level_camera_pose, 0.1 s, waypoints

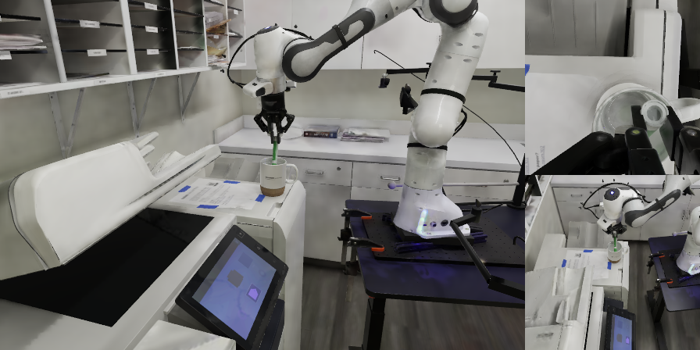R 43 287 1123, 8 98 21, 96 -2 -27, 18. Camera 454, 0 35 94, 100 1 0
R511572531508598521596498473018

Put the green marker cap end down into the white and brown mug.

R510578531506597521596500473000
